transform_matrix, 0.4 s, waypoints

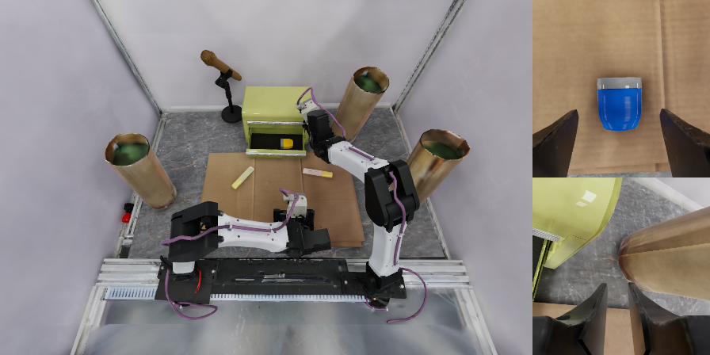R 535 -138 131, 89 -7 -45, 18 -85 49, 21. L 175 -39 55, 77 2 -64, 4 -100 2, 75. Camera -98 6 853, 49 7 -87, 8 -100 -3
right matrix: 0.418 0.179 0.891 0.535 0.520 -0.851 -0.072 -0.138 0.745 0.493 -0.449 0.131; gripper: 0.021
left matrix: 0.634 0.042 0.772 0.175 0.044 -0.999 0.018 -0.039 0.772 0.022 -0.635 0.055; gripper: 0.075

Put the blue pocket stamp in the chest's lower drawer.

right matrix: 0.426 0.182 0.886 0.534 0.520 -0.851 -0.075 -0.139 0.741 0.493 -0.457 0.130; gripper: 0.020
left matrix: 0.648 0.037 0.761 0.182 0.028 -0.999 0.024 -0.040 0.762 0.006 -0.648 0.032
